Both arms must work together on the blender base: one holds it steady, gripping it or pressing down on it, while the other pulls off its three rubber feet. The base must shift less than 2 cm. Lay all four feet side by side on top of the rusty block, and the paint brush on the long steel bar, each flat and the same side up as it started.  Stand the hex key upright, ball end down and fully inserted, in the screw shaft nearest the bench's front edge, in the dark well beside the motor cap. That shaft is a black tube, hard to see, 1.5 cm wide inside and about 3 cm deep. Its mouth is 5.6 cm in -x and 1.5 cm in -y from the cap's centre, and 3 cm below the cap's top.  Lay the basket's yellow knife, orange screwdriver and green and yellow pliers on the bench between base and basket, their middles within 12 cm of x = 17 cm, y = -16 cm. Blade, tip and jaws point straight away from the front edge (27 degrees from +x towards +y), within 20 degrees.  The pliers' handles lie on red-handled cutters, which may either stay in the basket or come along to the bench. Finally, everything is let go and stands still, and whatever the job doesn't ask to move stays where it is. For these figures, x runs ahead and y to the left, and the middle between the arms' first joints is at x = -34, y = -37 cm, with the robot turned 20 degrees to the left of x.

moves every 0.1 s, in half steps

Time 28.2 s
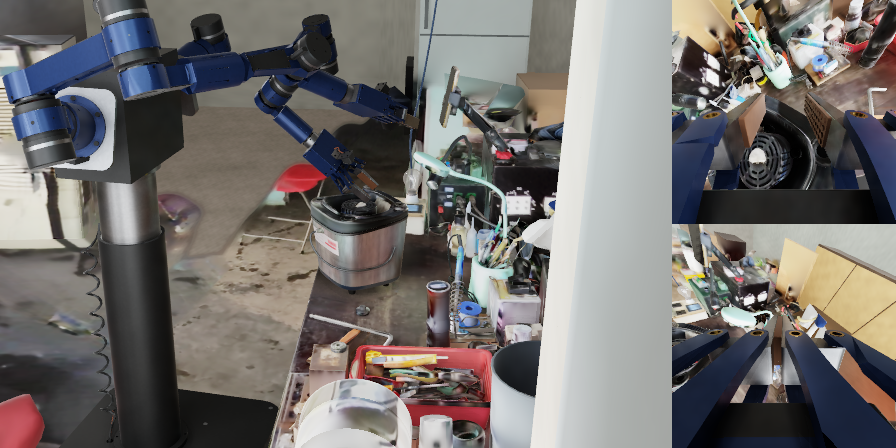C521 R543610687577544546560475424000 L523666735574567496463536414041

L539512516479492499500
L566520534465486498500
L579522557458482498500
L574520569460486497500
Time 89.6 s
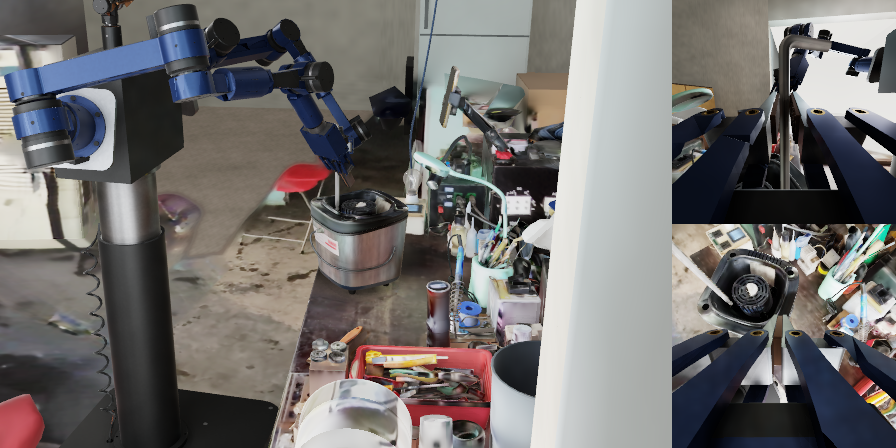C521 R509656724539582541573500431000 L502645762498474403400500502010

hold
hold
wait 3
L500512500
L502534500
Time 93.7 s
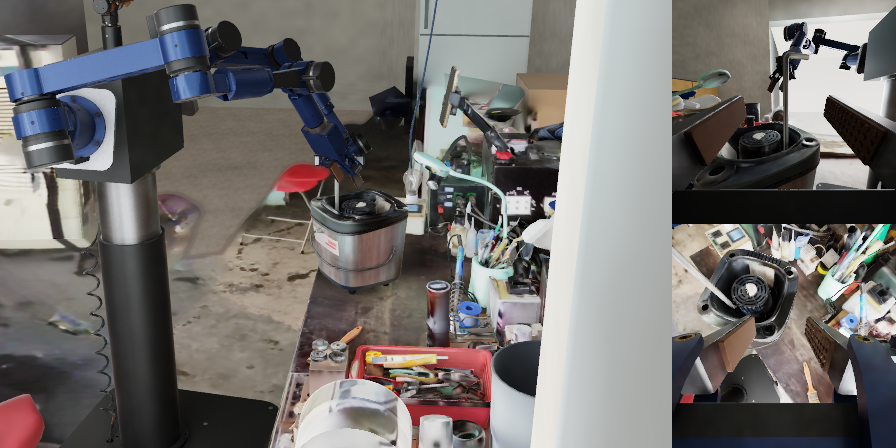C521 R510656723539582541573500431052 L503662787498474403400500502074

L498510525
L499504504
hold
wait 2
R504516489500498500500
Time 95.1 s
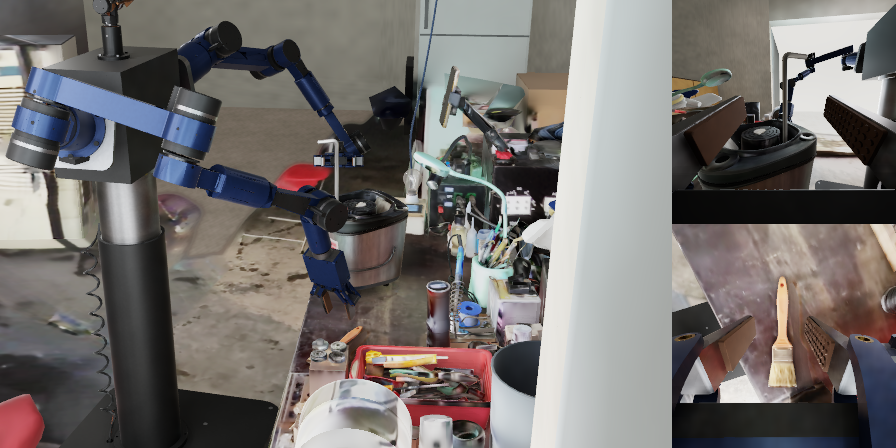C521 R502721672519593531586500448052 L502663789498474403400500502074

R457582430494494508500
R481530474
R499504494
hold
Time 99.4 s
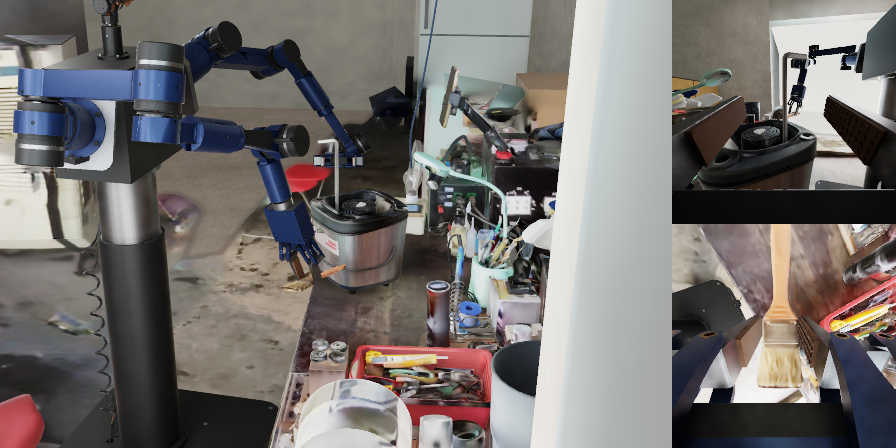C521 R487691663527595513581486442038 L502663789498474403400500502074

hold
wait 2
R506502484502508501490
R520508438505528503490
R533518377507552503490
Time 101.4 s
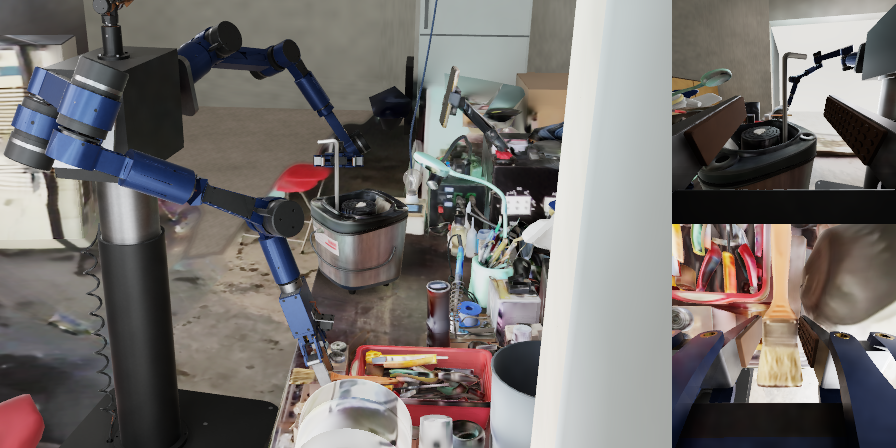C521 R497710589533594495490498401038 L502663789498474403400500502074

R516610472506520499490
R502550491502506500490
R496510501
hold
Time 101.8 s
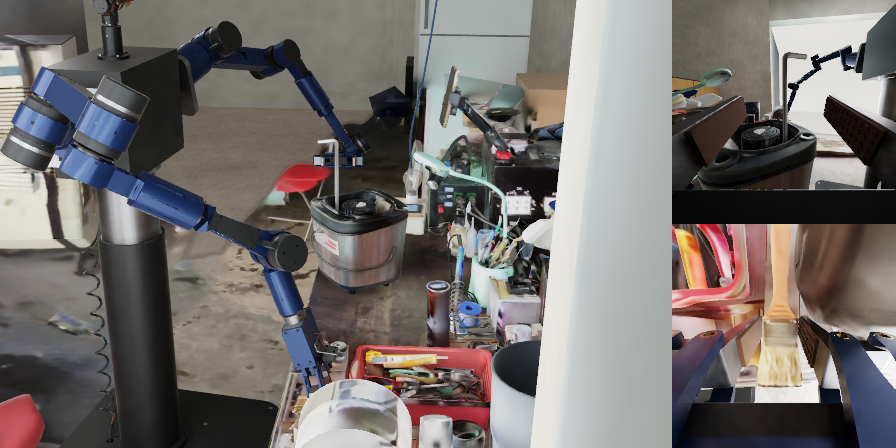C521 R498721587533594495484500401038 L502663789498474403400500502074

hold
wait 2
R502514500
R500542500
R498548499
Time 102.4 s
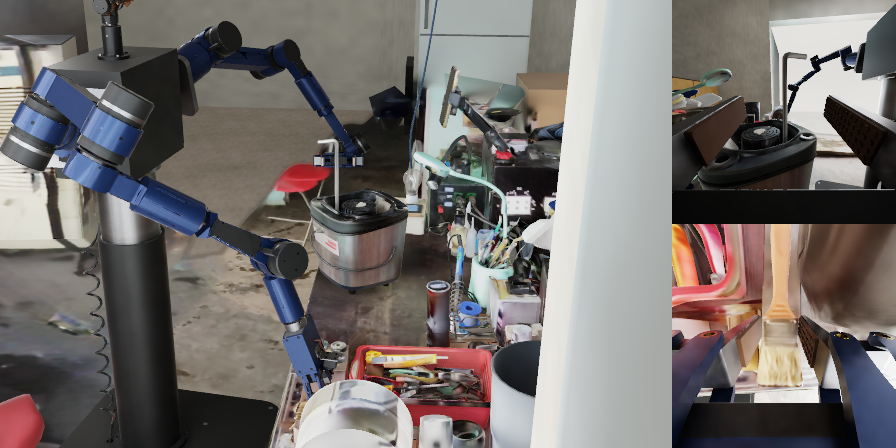C521 R498725586533594495484500401038 L502663789498474403400500502074

R496524499
R498504500
hold
hold
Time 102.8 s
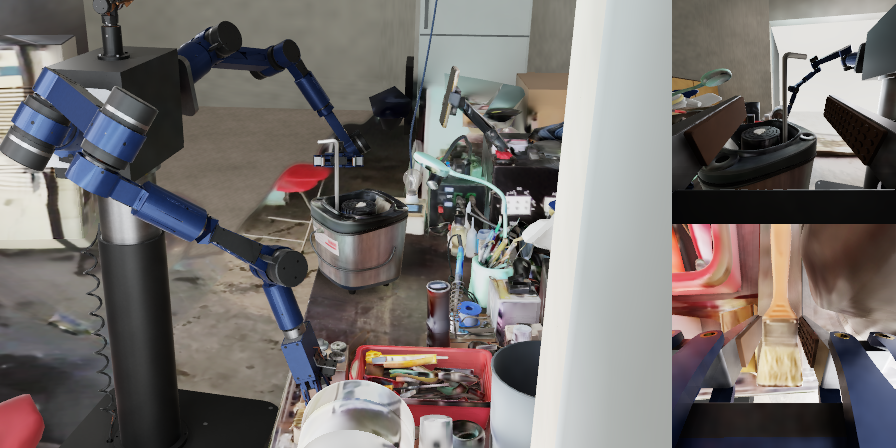C521 R498728586533594494484500401038 L502663789498474403400500502074

hold
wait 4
R500500500500500500514
R500500500500500500510
R500500500500500500508
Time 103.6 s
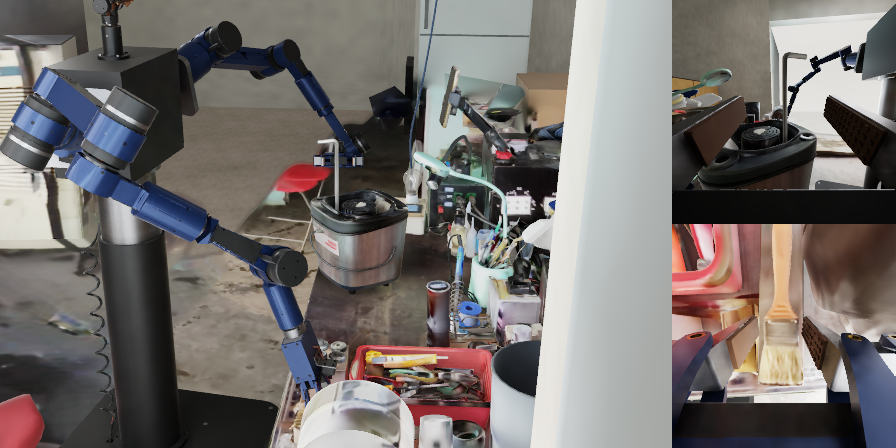C521 R498728587533594495484500401046 L502663789498474403400500502074

hold
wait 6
R501484504
R502442508493498504500
R500398508485496506500
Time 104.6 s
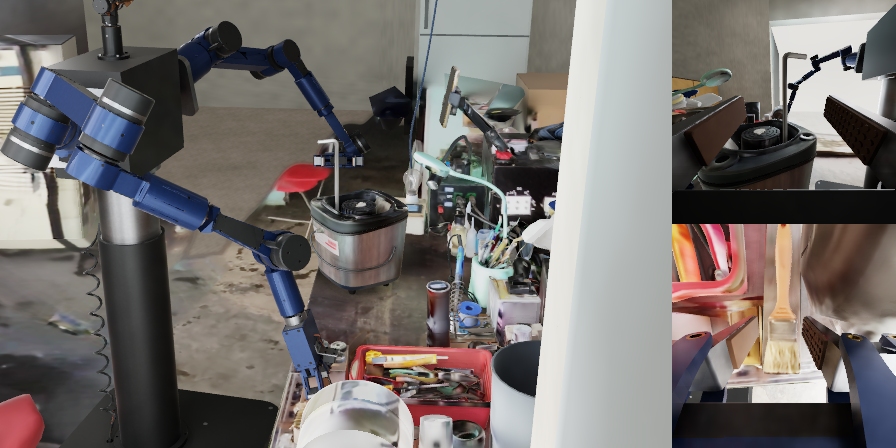C521 R497719588531595491485495401046 L502663789498474403400500502074

R498376509484496504500
R493384504484498502500
R494420501487498499500
R500468502
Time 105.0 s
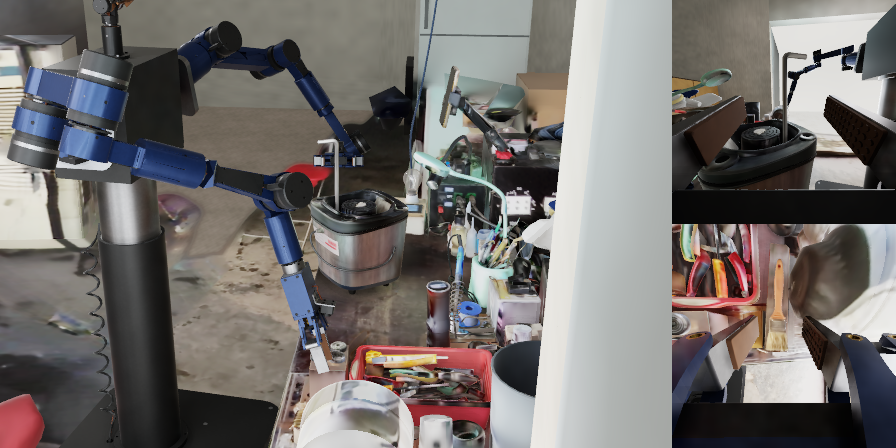C521 R496699588530594482487485402046 L502663789498474403400500502074

R502494500
hold
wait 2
R512504505501502498500
R546514522501502494500
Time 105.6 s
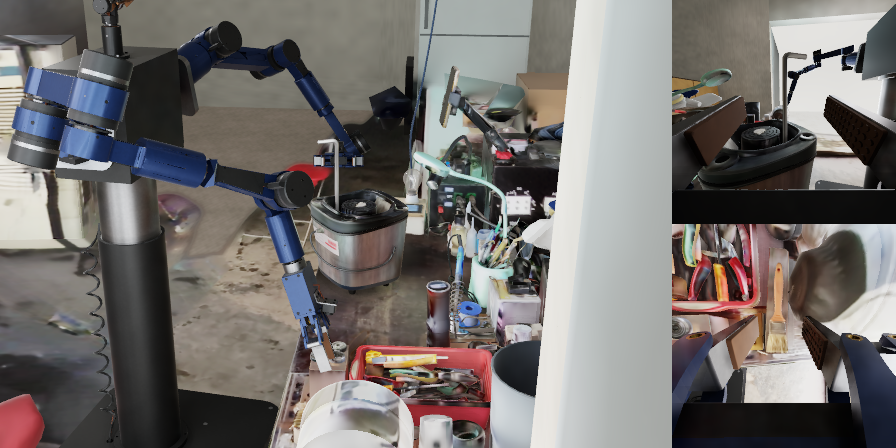C521 R497699588530594482486486402046 L502663789498474403400500502074

R585526548501502485500
R611536577503502479500
R618540599505502478500
R613542621507500478500
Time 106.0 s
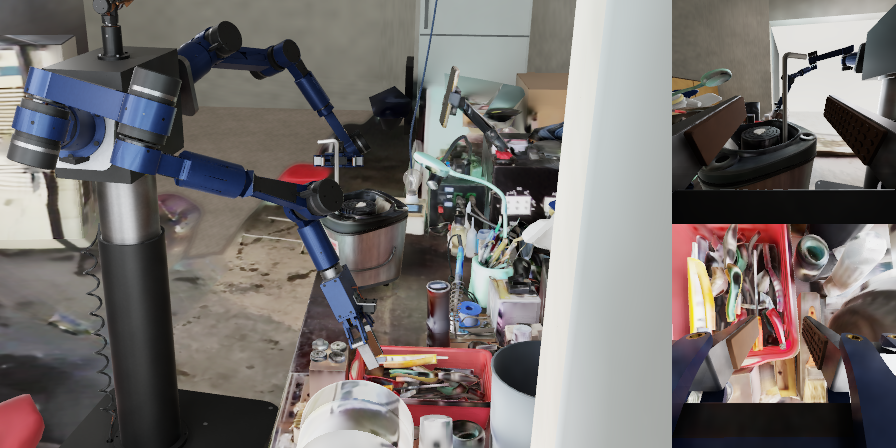C521 R523706606546587483481491402046 L502663789498474403400500502074

R599540631509498477500
R578534628508498482500
R554526604507498486500
R528516567504496493500
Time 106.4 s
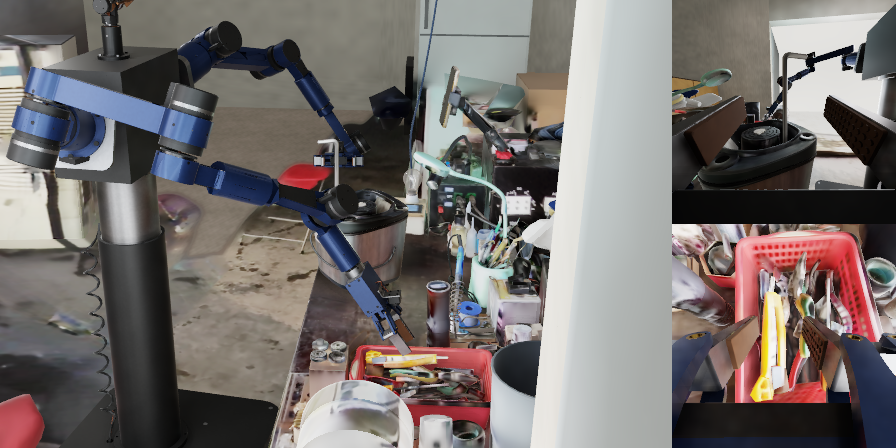C521 R538712628556582488481499402046 L502663789498474403400500502074

R508506525
R499500506
hold
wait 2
R500518498
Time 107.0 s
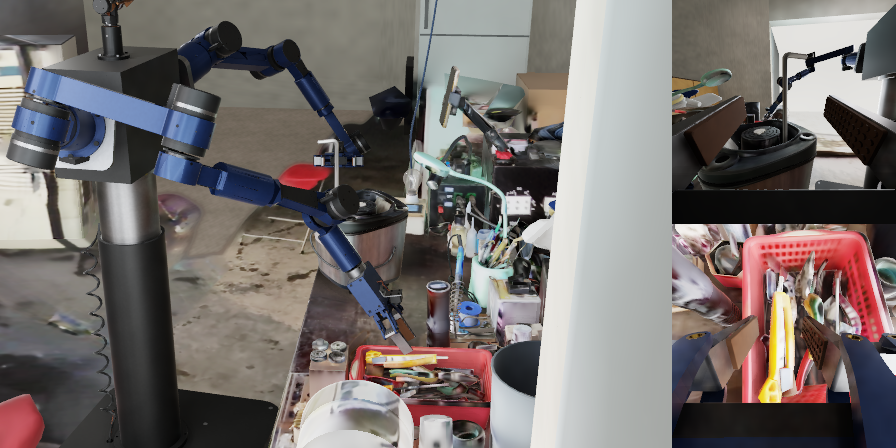C521 R539714631557581489482500402046 L502663789498474403400500502074

R494550499500502500500
R488558501500504500500
R493530504
R498506500
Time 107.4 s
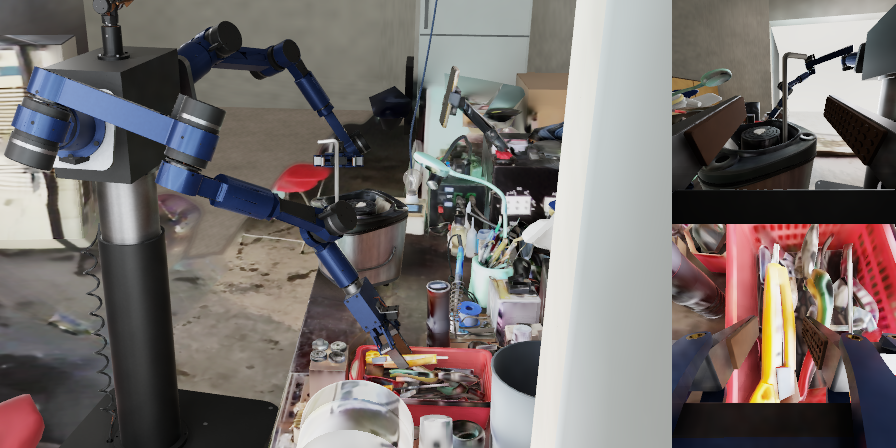C521 R538722631557581488480499402046 L502663789498474403400500502074

R500500500
hold
hold
R498500500500500500472
R500500500500500500472
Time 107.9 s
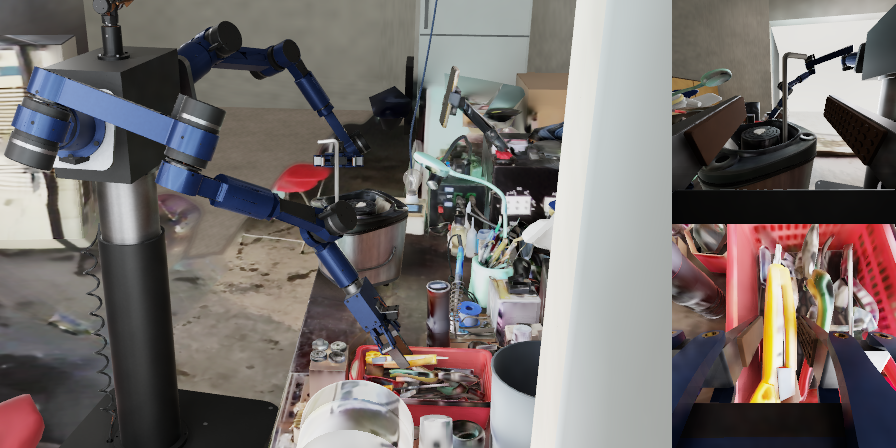C521 R538722631557581488480499402036 L502663789498474403400500502074

R500500500500500500482
R498500500500500500484
R500500500500500500484
R500500500500500500484
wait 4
R502476500
R502434500
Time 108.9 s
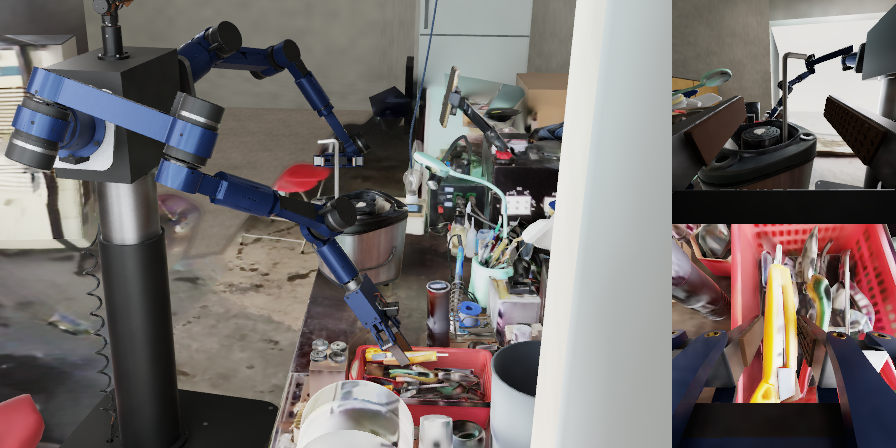C521 R538718631557582488480500402035 L502663789498474403400500502074

R502426500
R504462499
R502490500
hold
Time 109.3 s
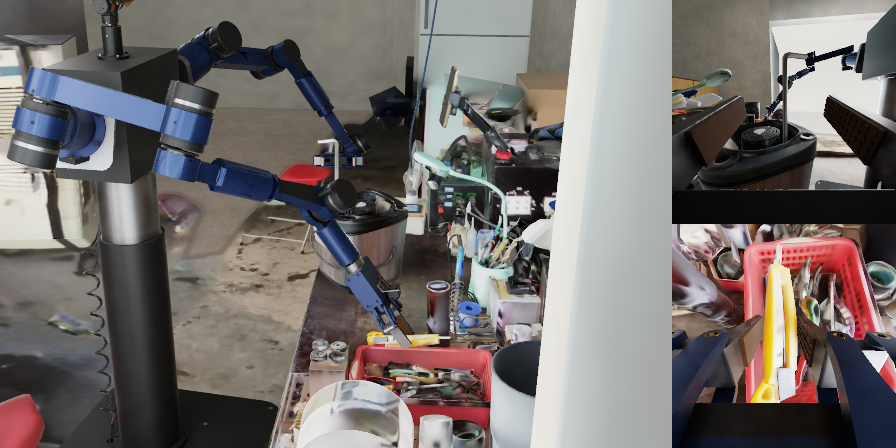C521 R538710631557581488480500402035 L502663789498474403400500502074

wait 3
R488474517504504501490
R457414553514514505490
R428372570518518508490
R436396552514512507490
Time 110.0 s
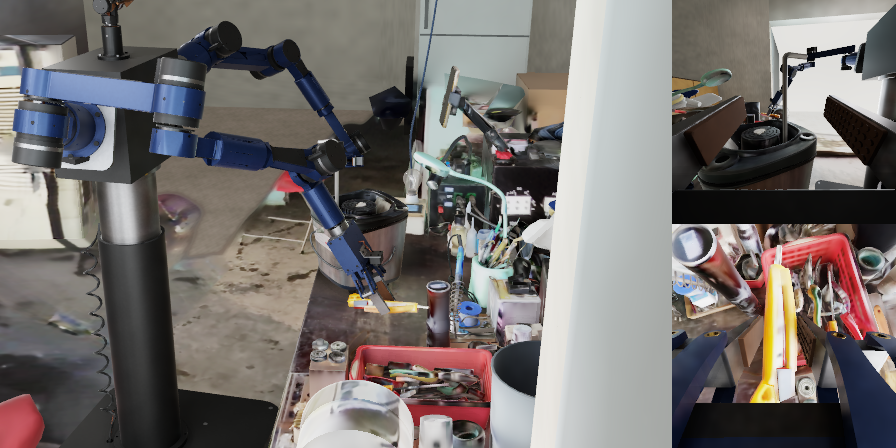C521 R526693642552585491470508405035 L502663789498474403400500502074

R474454521505504503490
R499490502
hold
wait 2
R500518510502496500490
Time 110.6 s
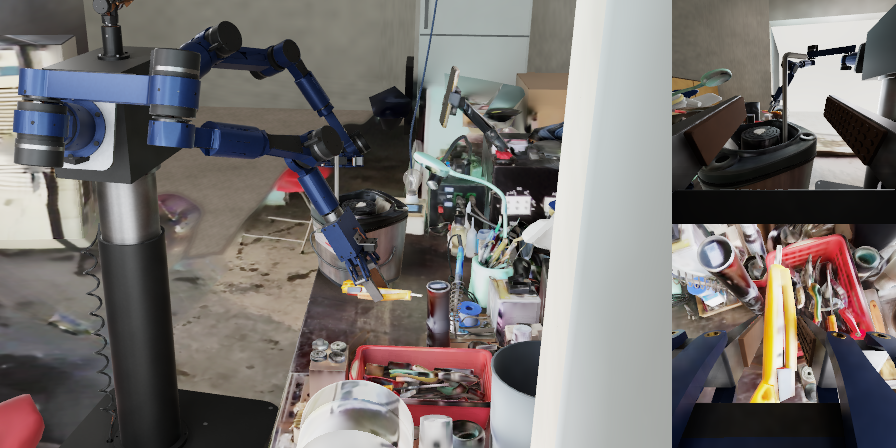C521 R525690644551586492470509405035 L502663789498474403400500502074

R502564534504486501490
R494616561509474504490
R481646576514468505490
R469648577513468503490
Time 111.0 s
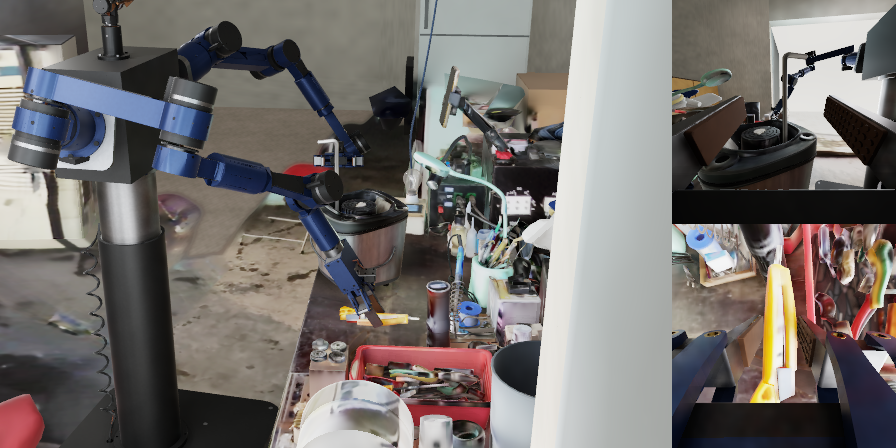C521 R524714657550586509490516402035 L502663789498474403400500502074

R464624566511474502490
R470578540507484503490
R487530513502494501490
R499506502
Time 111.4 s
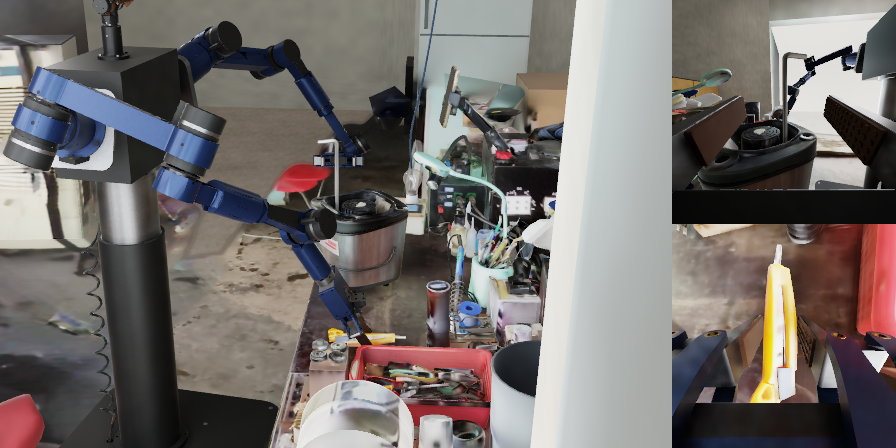C521 R519729665548586518500520402035 L502663789498474403400500502074

hold
hold
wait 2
R500512500
R500532500
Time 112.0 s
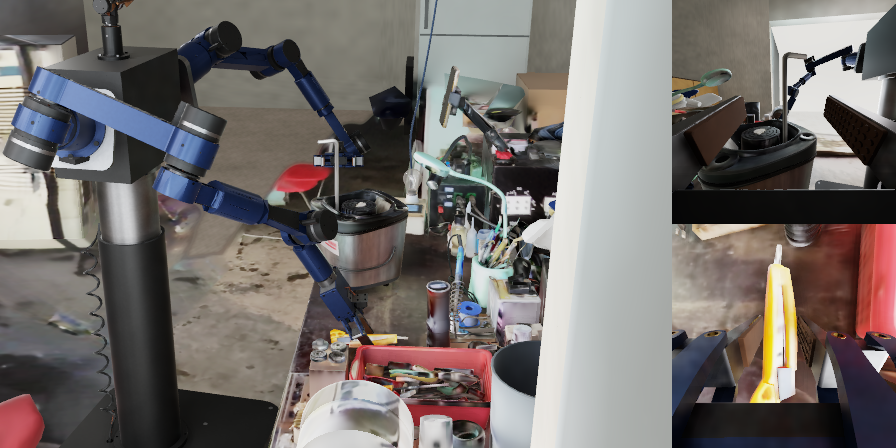C521 R520730664548586518499521402035 L502663789498474403400500502074

R498536500
R496518501
R498504500
hold
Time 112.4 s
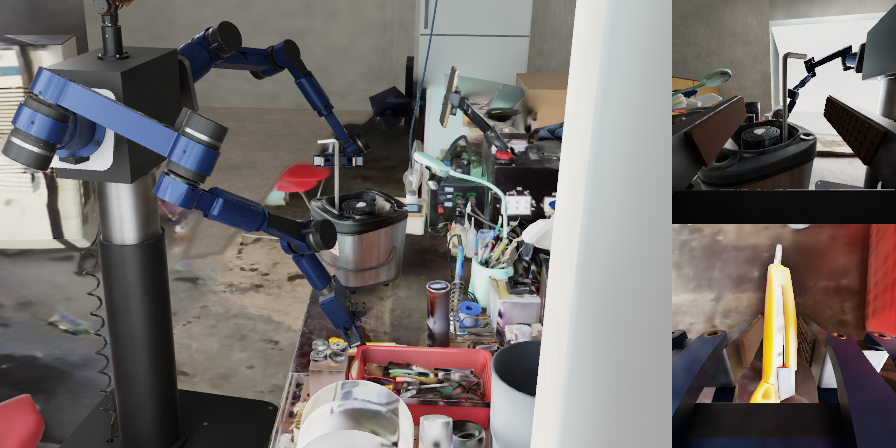C521 R519734664548586518499520402035 L502663789498474403400500502074

hold
hold
R500500500500500500514
R500500500500500500508
R500500500500500500505
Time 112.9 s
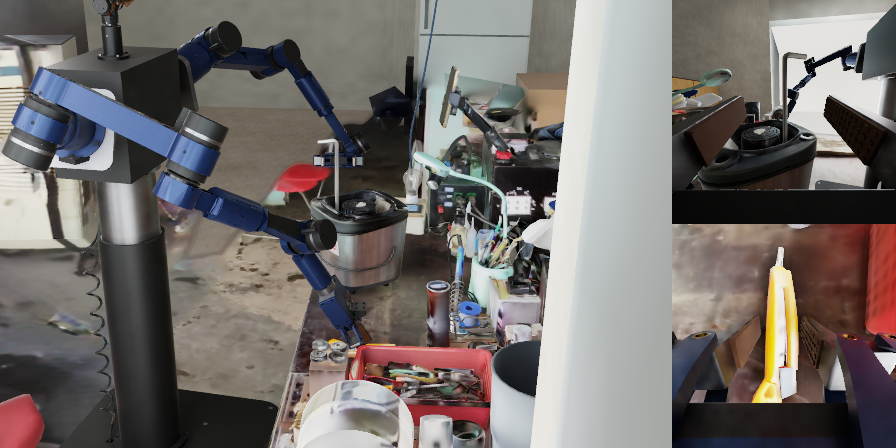C521 R519734664548586518499520402043 L502663789498474403400500502074

hold
hold
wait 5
R501482498496496499500
R503436493483488498500
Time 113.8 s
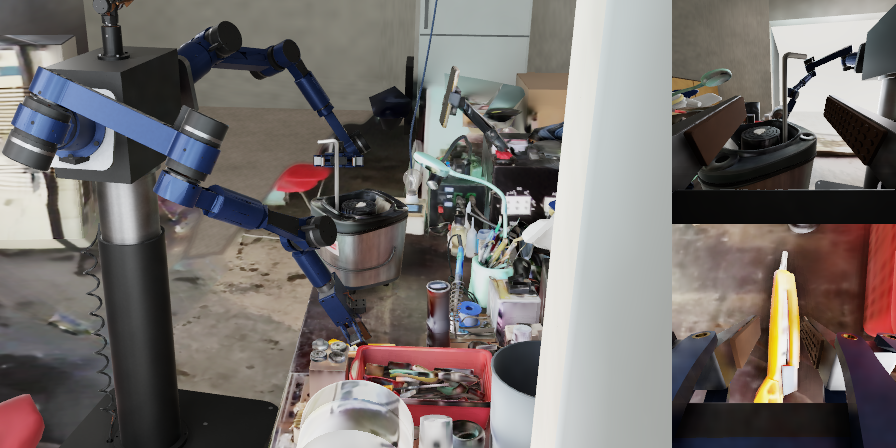C521 R519730664548586516502517401043 L502663789498474403400500502074

R500388484469478497500
R494364477462472497500
R490372474466476496500
R491412481479486497500
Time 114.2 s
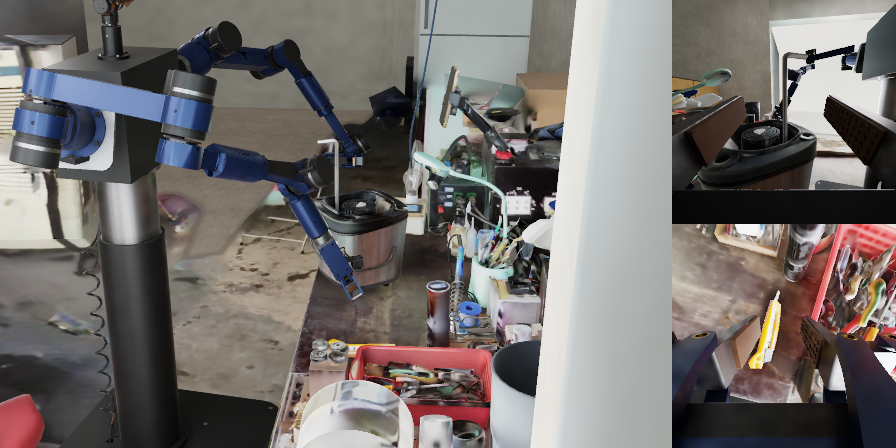C521 R517705659548588502520491402043 L502663789498474403400500502074

R499464494493494497500
R502494500
hold
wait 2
R513506487502504501500
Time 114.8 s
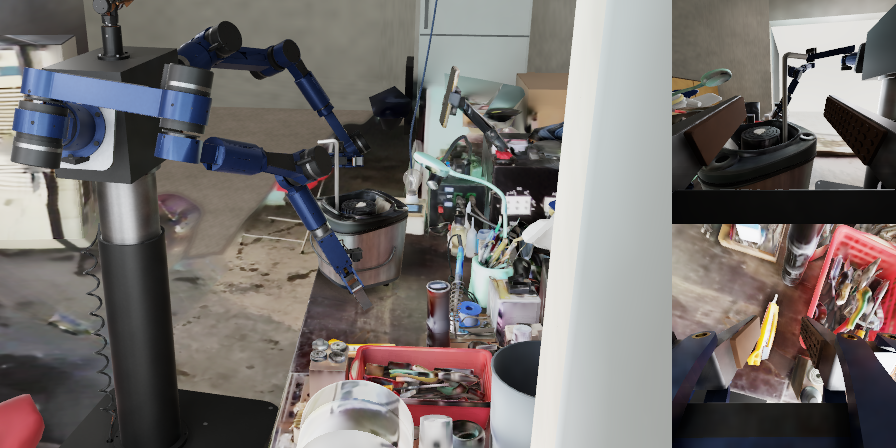C521 R517703658548588502521490403043 L502663789498474403400500502074

R552520451506516499500
R594534402511528495500
R613542360513534493500
R609540334510534489500
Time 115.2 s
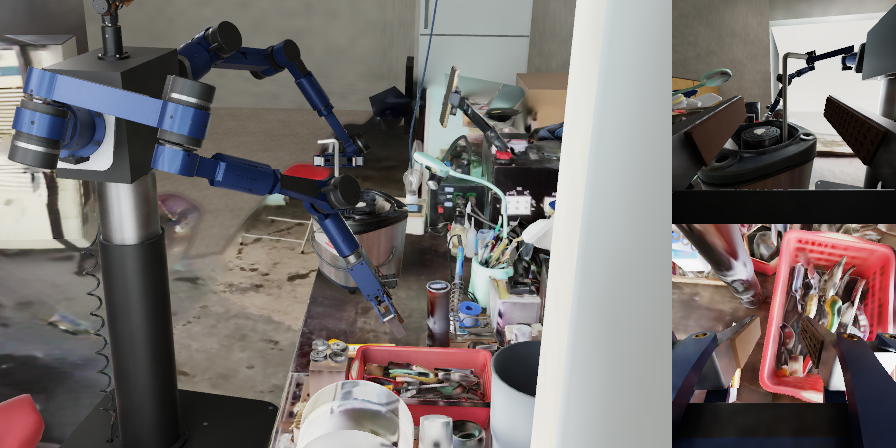C521 R538710635552585499501498400043 L502663789498474403400500502074

R584532344506530490500
R546520392503520493500
R515508457501506498500
R503502493
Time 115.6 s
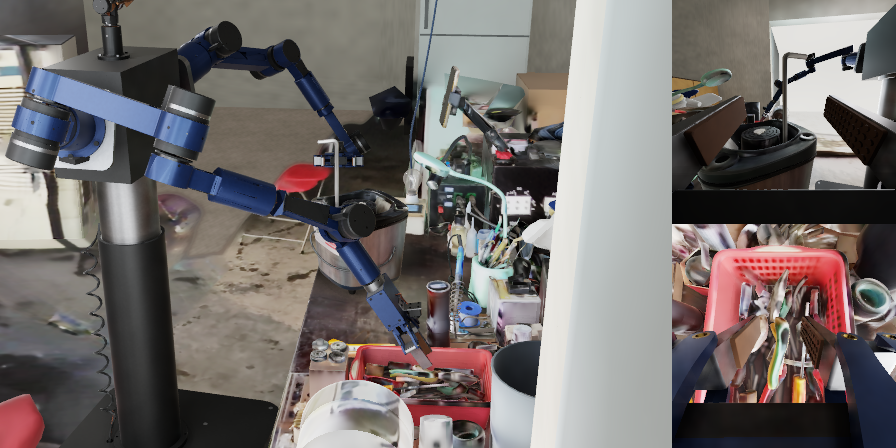C521 R547713617555583494489500401043 L502663789498474403400500502074

hold
hold
hold
R498518500500504500500
R497548503500510500500
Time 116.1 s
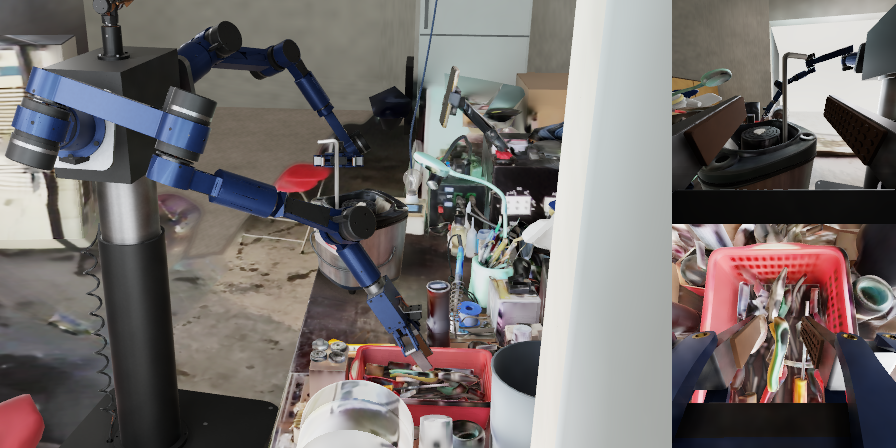C521 R547716616555583493486500401043 L502663789498474403400500502074

R496552507500508500500
R496526507
R499506502
hold
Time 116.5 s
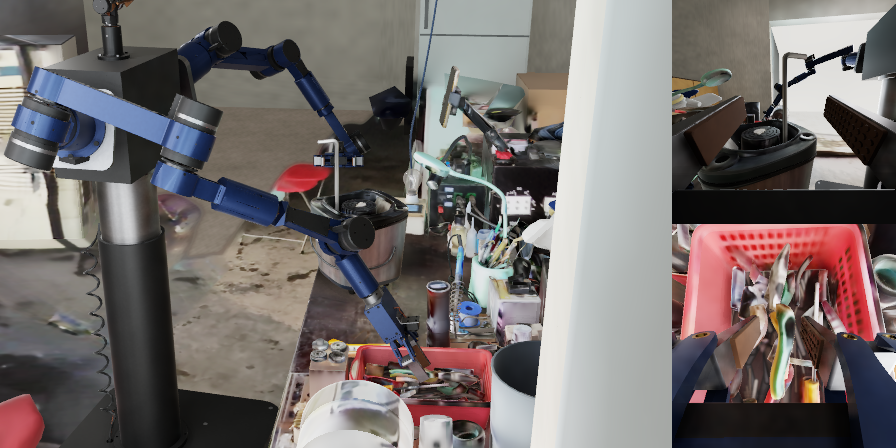C521 R546721618555583492484500401043 L502663789498474403400500502074

hold
hold
hold
R500500500500500500460
R498500500500500500460
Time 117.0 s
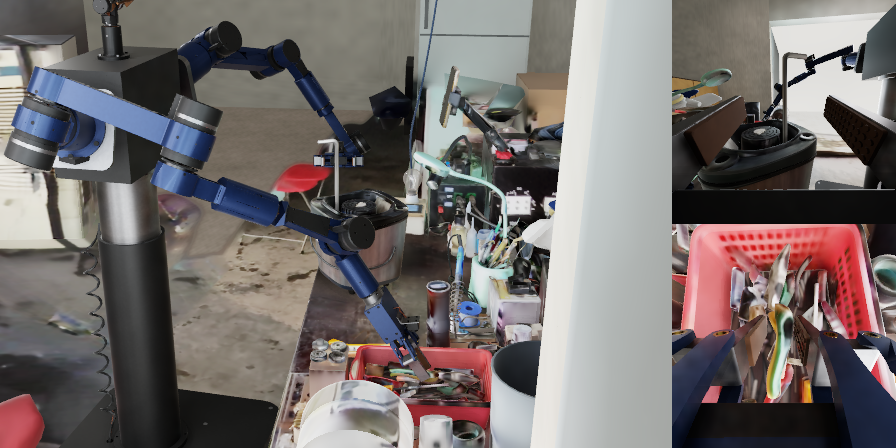C521 R546721617555583491484500401025 L502663789498474403400500502074

R500500498500500500472
R500500498500500500480
R500500500500500500480
R500500500500500500480
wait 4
R502478500
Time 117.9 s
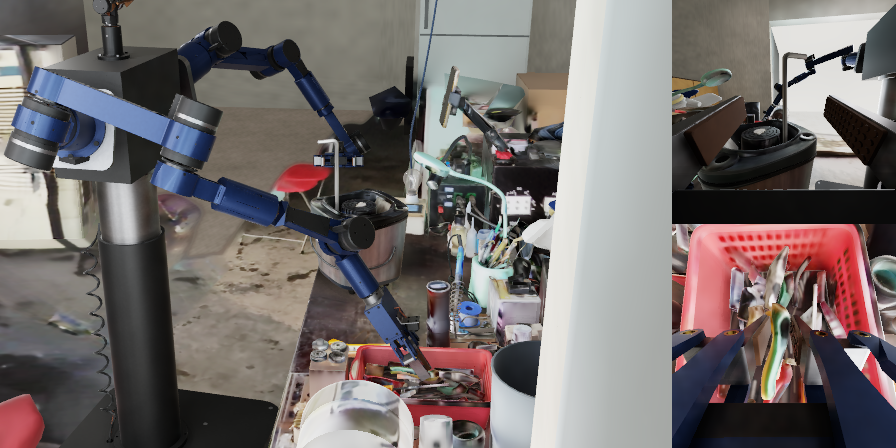C521 R546721617555583491484500401021 L502663789498474403400500502074

R502434500
R502424500
R504460499
R502490500
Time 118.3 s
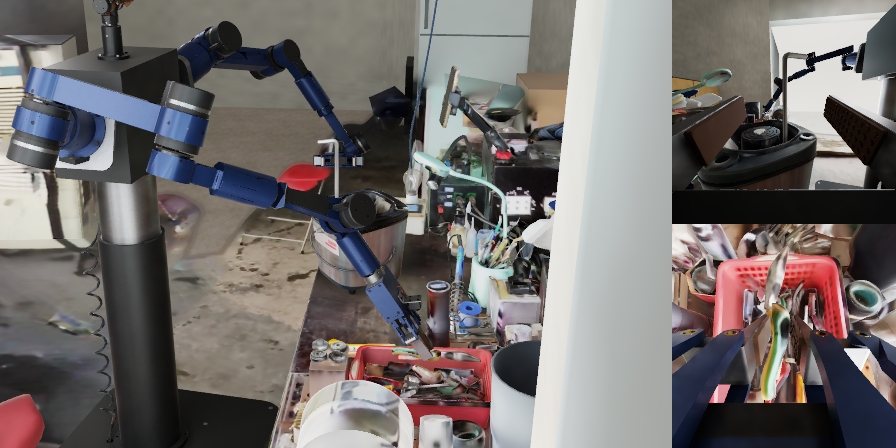C521 R547710618555583492485500401021 L502663789498474403400500502074

hold
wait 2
R491494521500498502490
R466472574501494506490
R437446626500490508490
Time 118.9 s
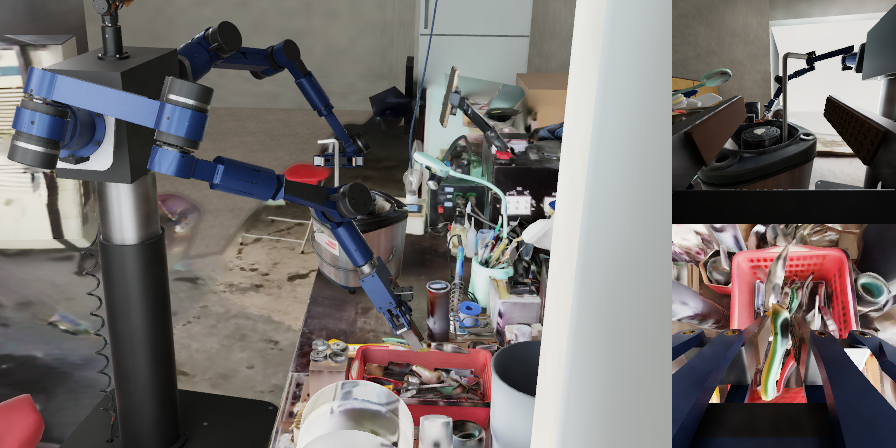C521 R540706627552585493486500401021 L502663789498474403400500502074

R413430646497488507490
R404426632493486506490
R412436597492486502490
R445458556496492499490
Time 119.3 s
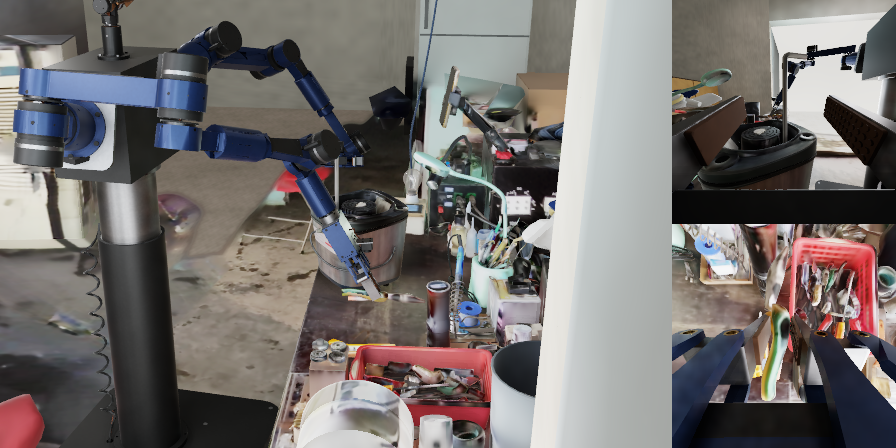C521 R521693652549587494495496400021 L502663789498474403400500502074

R480482519
R497496503
hold
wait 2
R499522513504500501490
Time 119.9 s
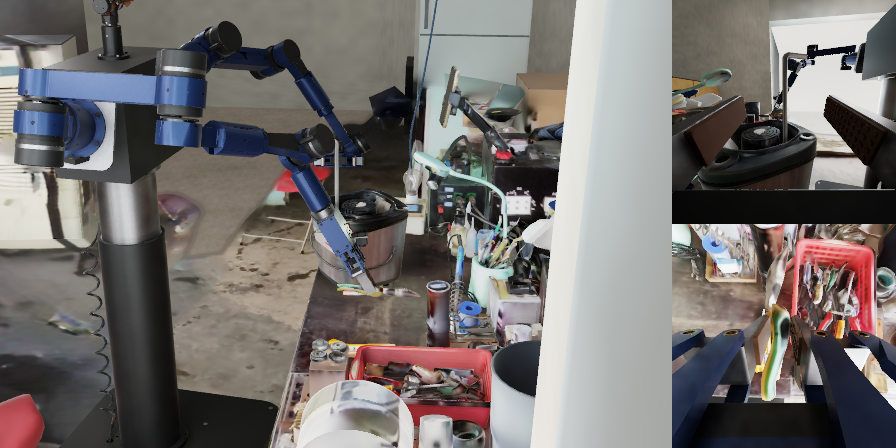C521 R520692654550587494496496400021 L502663789498474403400500502074

R493576547518502500490
R475632584533504498490
R450656602538502503490
R435640598537500508490
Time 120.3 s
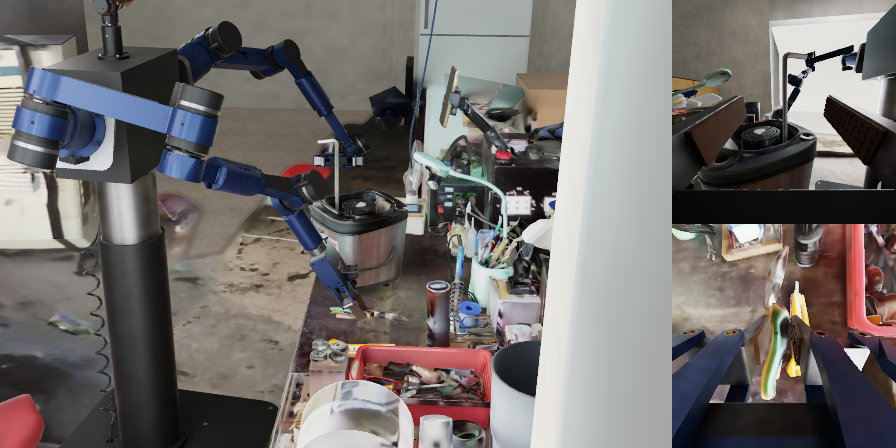C521 R514718672550585515493521402021 L502663789498474403400500502074

R445590564524500507490
R475536522507500503490
R495506503
hold
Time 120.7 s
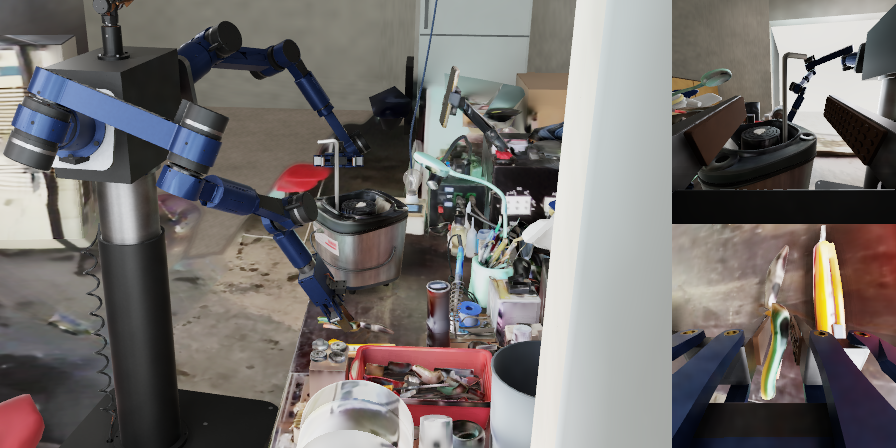C521 R508726678548585521493527404021 L502663789498474403400500502074

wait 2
R500512502
R500532502
R498536500
R498518500
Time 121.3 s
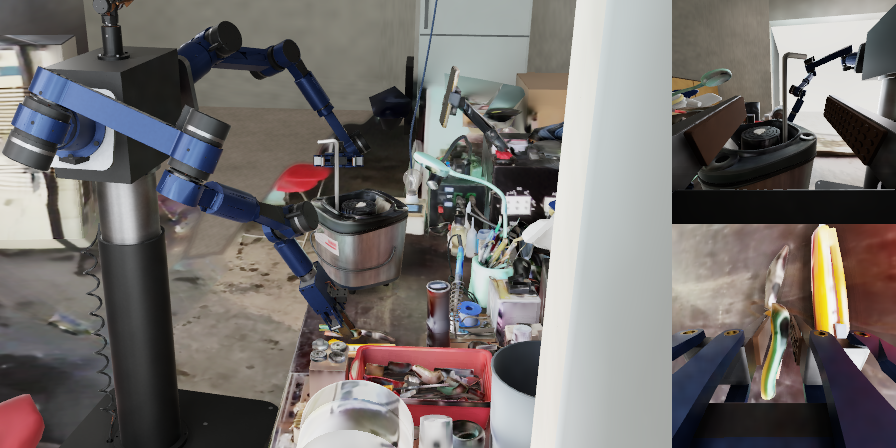C521 R509731678548585520492527404021 L502663789498474403400500502074

R498504500
hold
hold
hold
R500500498500500500514
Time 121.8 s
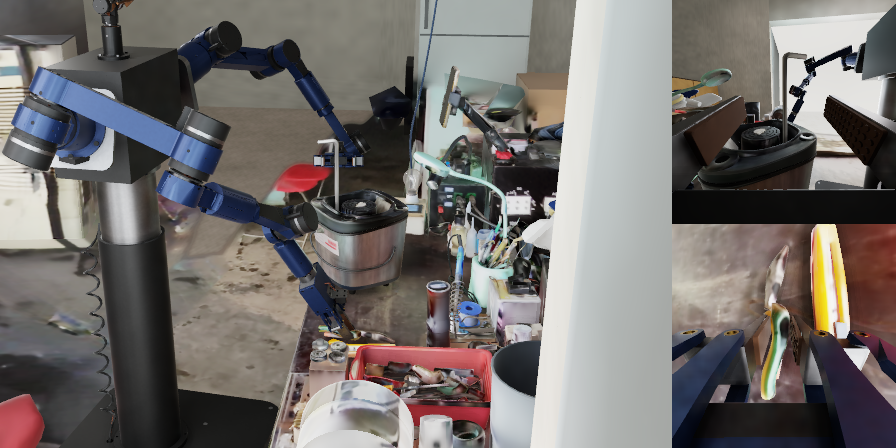C521 R509732677548585520492527404021 L502663789498474403400500502074

R500500500500500500513
R502500500500500500511
hold
hold
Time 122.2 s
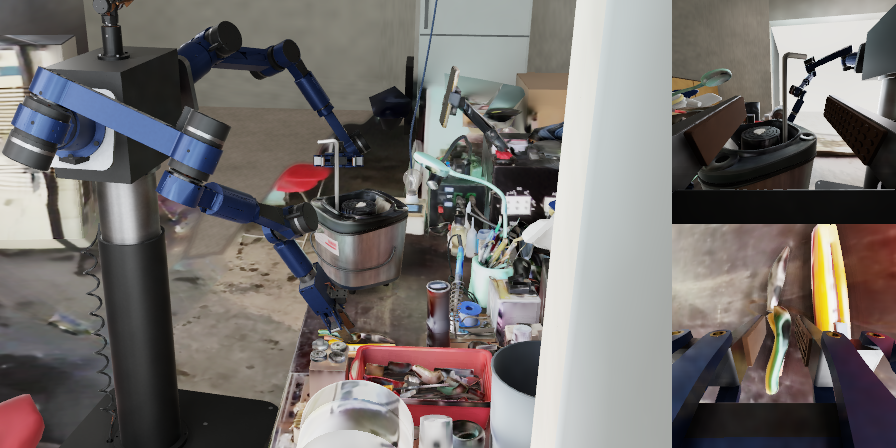C521 R509732678548585520493527404032 L502663789498474403400500502074

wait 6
R501482496498498500500
R501436487489492498500
R499390478480486494500
R491368471478484493500
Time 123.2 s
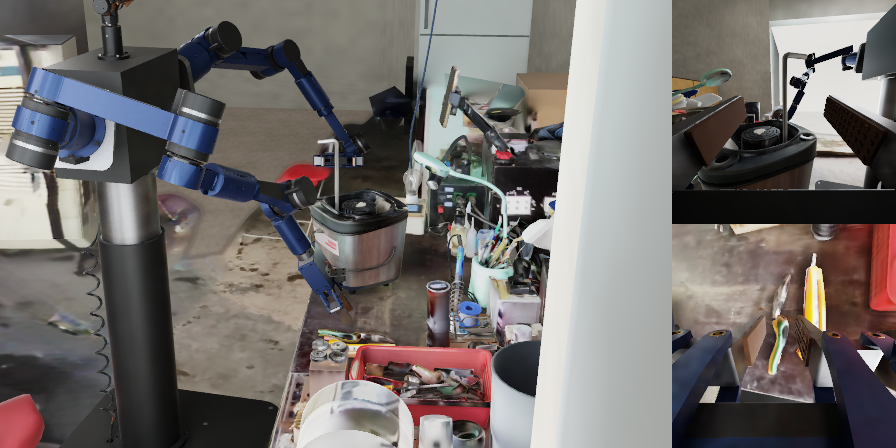C521 R507715674548586515501517401032 L502663789498474403400500502074

R482380467478484495500
R486420477485490497500
R496468491
R501494498
